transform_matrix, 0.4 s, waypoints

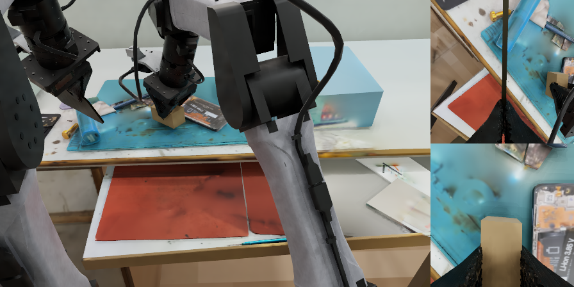R 467 85 91, 19 26 -95, 79 -61 -1, 31. L 355 212 206, 32 5 -95, 77 -59 23, 4. Camera -149 -11 522, 76 0 -65, -2 -100 -2
right matrix: 0.584 0.791 0.186 0.467 0.747 -0.612 0.259 0.085 0.319 -0.012 -0.948 0.091; gripper: 0.031
left matrix: 0.550 0.772 0.319 0.355 0.804 -0.592 0.048 0.212 0.226 0.231 -0.946 0.206; gripper: 0.004

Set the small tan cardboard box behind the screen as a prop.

right matrix: 0.587 0.784 0.200 0.469 0.738 -0.621 0.265 0.086 0.332 -0.008 -0.943 0.076; gripper: 0.028
left gripper: 0.000
